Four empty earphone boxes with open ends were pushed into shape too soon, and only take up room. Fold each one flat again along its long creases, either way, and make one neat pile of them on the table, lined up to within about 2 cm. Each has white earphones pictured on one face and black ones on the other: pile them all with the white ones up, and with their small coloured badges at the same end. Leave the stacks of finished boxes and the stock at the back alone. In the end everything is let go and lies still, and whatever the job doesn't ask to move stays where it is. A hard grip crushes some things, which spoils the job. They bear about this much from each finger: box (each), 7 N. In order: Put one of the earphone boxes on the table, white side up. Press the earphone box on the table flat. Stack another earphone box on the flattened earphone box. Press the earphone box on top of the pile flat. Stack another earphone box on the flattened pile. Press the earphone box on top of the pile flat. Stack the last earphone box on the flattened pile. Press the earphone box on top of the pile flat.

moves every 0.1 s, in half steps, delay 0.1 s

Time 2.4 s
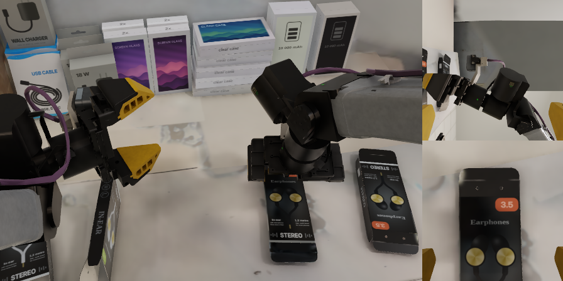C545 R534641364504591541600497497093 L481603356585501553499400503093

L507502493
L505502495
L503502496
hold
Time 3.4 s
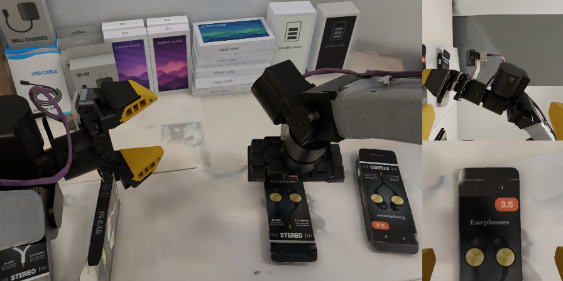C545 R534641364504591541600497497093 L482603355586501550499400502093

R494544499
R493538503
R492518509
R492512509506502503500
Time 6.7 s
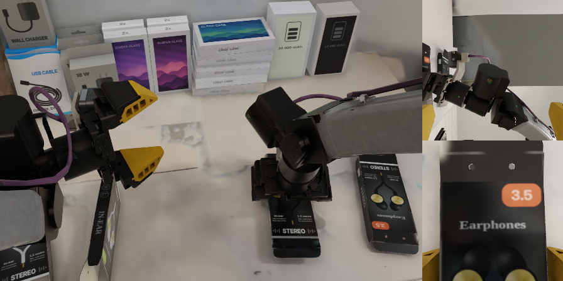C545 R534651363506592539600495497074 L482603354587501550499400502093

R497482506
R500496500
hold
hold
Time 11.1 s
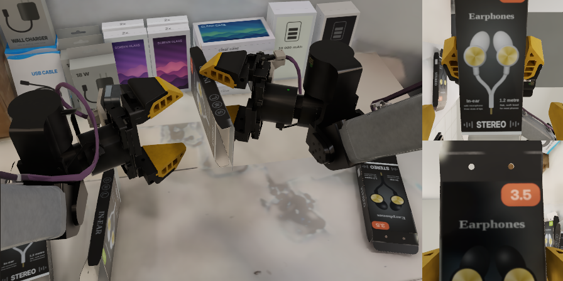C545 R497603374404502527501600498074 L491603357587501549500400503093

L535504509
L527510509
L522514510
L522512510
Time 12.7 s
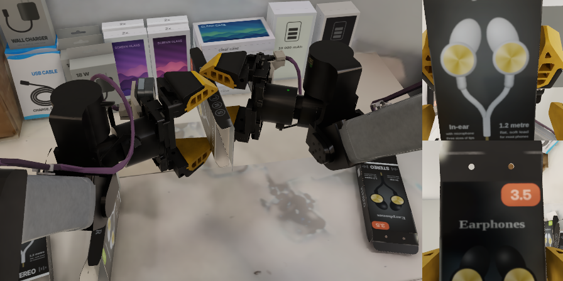C545 R497603374404502527501600497074 L501603359588503548502400502093

hold
hold
hold
L500498500502500500479
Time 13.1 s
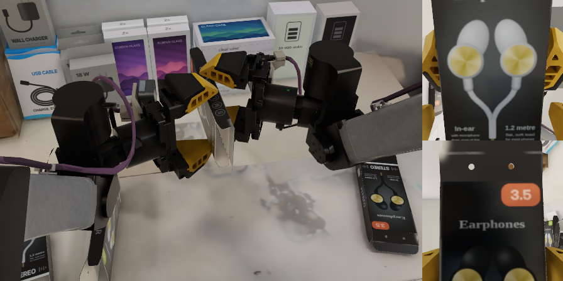C545 R497603374404502527501600497074 L502604359588503548502400503093

L500498498502500500479
L500498498502500500489
hold
hold
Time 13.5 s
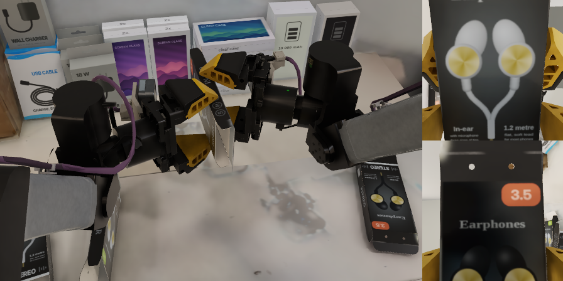C545 R497603374404502527501600497073 L502604359588503548502400503073

hold
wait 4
R500498500502500500520
R500498500502500500520
R500498500502500500511
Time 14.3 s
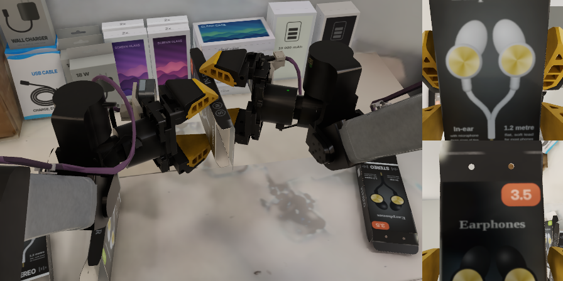C545 R497603374404502527501600497087 L502604359588503548502400502073

hold
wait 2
R514498503
R525498507
R563504524503508496500 L500500502
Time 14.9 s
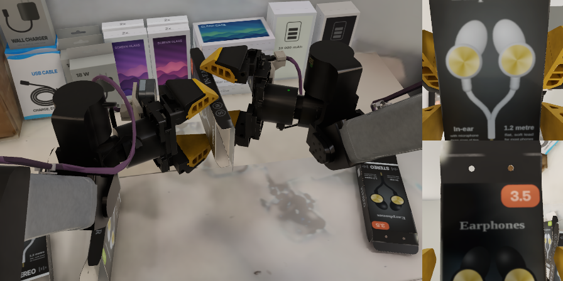C545 R497603374404502527501600497092 L502604359588503548502400502073

R591508533505512493500 L499500504502500500500
R610522553508528479500 L503506519508498510500
R612534564508540467500 L504512533515496519500
R611552561509550443500 L508524554522496537500
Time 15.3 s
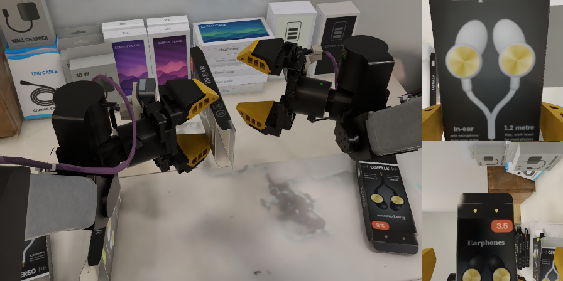C545 R514606384409506541506600499092 L502604360587503549504400499073

R618558565510558425500 L509536573527494550500
R636566548508556404500 L508554575529498562500
R655576529500552388500 L507572571528500570500
R669584487487538375500 L504582556525508576500
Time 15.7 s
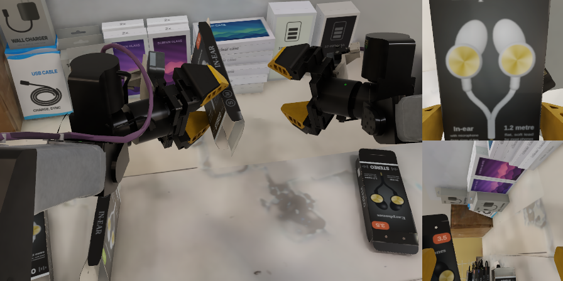C545 R532616393430532564539592497092 L504604370584513552526405481073

R678586452474526367500 L504586543524514580500
R680576407460506364500 L501586527523522582500
R680566377448494366500 L499586514523530584500
R655560366442484383500 L498586500519538583500
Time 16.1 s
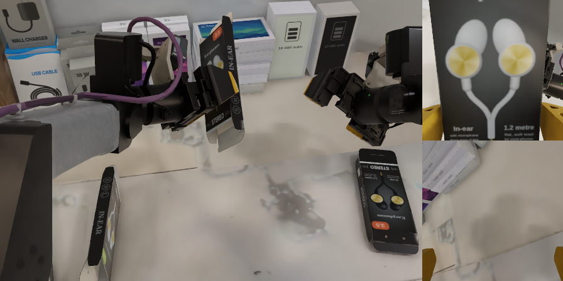C545 R554627390466566567579559483092 L505610378579531553554423465073

R628556367443478402500 L494584489517544583500
R586550396456480431500 L493586474512550578500
R557544425468484453500 L490586464508554575500
R530530449480490474500 L488590453507562572500
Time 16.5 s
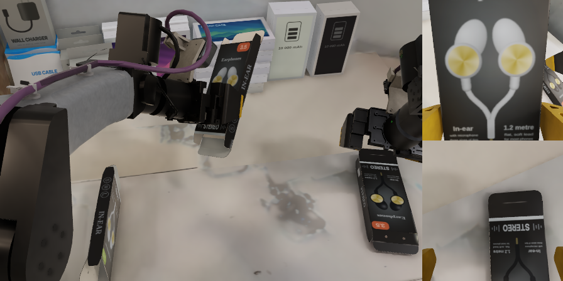C545 R574636375500588547598509482092 L505617380571553546570456444073

R517516464486496485500 L486588446505570570500
R513504474492500490500 L481586436502580567500
R510502478493502493500 L479580427498588565500
R508502477493502495500 L475572414495596560500
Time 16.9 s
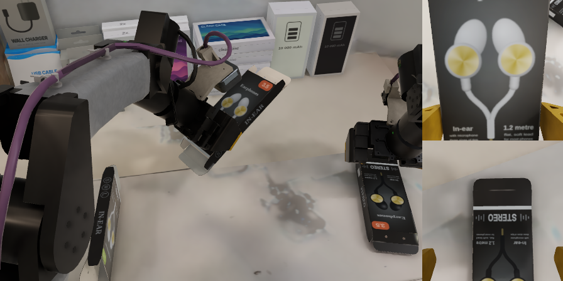C545 R577640371507590543599499486092 L504627376559575530555490417073

R506502477493502495500 L473564405489602557500
R504502478494502497500 L468554396485606550500
R503498484 L466544390479610545500
R501496492 L464536389475600536500
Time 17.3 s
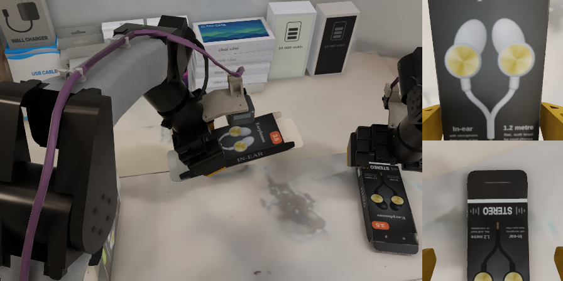C545 R578641369509591540599497486092 L502633369544589510511505401073

L465530394470592529500
L468540409468570520500
L473554424469552515500
L479572437470532509500
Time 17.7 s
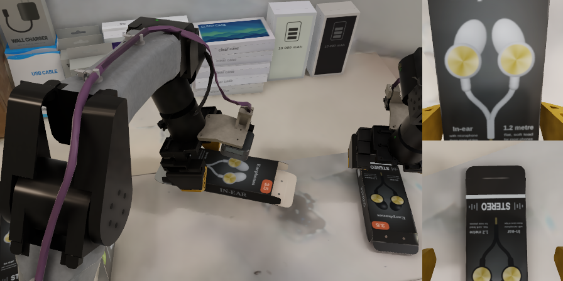C545 R578640368509591539599496486092 L499636361531595492469503405073

L486584446472518507500
L489582451473508505500
L494574464479504502500
L497552471484500501500
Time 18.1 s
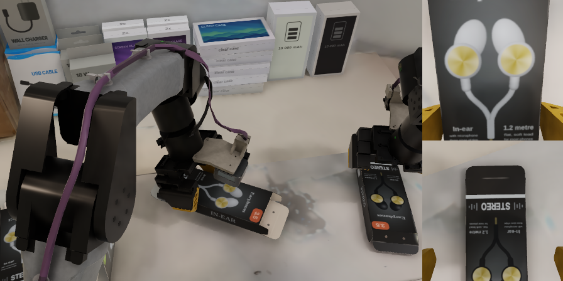C545 R578640368509591539599496486092 L497644357527595484459497409073

L499538473484500501500
L499528473484498501500
L499524471482498501500
L498524467479498502500
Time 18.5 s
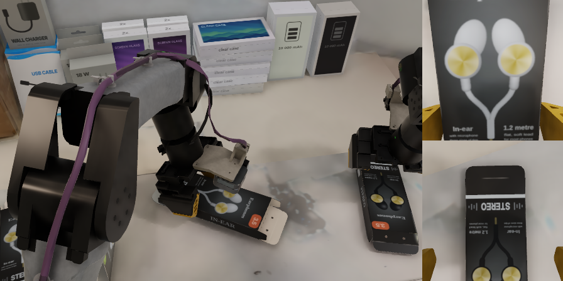C545 R578640368509591539599496485092 L497648358527595486458498409073

L496522465479498502500
L496522465479498502500
L496522465479498502500
L496520467479498502500
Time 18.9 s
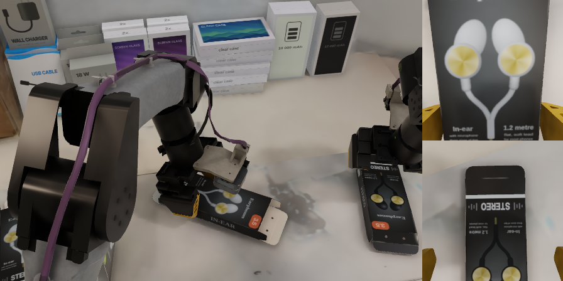C545 R578640368509591539599496485092 L497649358527595485458498409073

L498512469482498501500
L499504473486498501500
L500496480490498500500
L503494486494498499500
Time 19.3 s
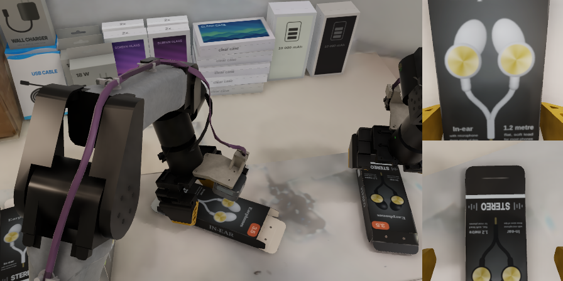C545 R578640368509591539599496485092 L497652355525595480458492410073

L501496492
L503496496
L502496500
L502496502
